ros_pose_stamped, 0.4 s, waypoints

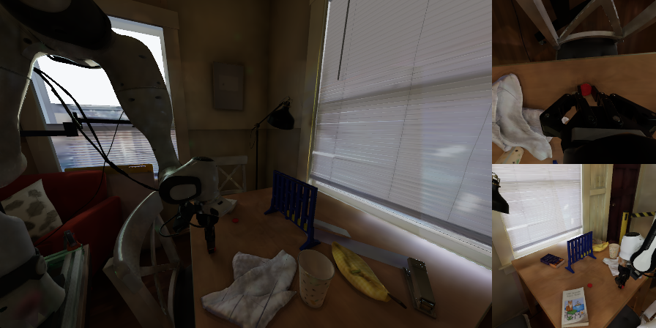R 425 -91 16, 0 1 -100, 46 89 1, 30. Camera 196 -511 453, 69 69 -24, 71 -71 0
pose: {position: {x: 0.4254, y: -0.0907, z: 0.0161}, orientation: {x: 0.239, y: 0.971, z: 0.003, w: 0.000}}
gripper: {position: 0.0303}

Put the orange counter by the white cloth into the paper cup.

pose: {position: {x: 0.4498, y: -0.1678, z: 0.1108}, orientation: {x: 0.239, y: 0.971, z: 0.002, w: -0.002}}
gripper: {position: 0.0002}
